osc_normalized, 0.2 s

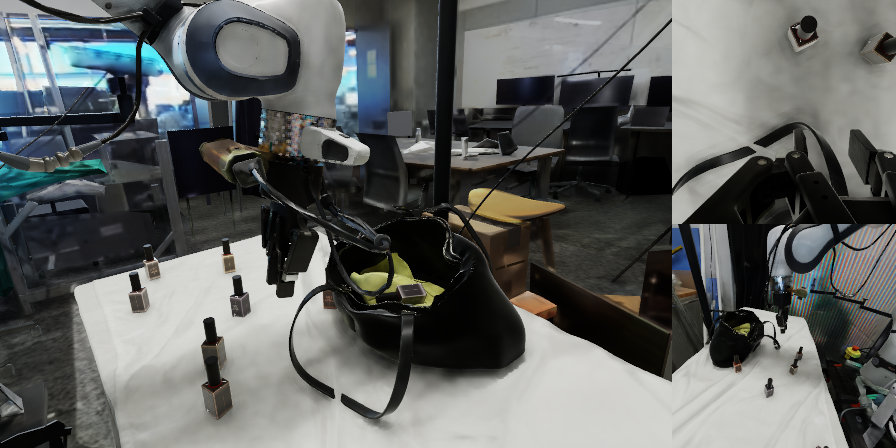R 507 -30 161, -19 4 -98, 11 99 2, 37. Camera 317 -473 397, 51 80 -32, 83 -55 -4

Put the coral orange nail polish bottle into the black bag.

[-0.171, 0.012, -0.033, 0.014, 0.148, -0.007, 0.14]
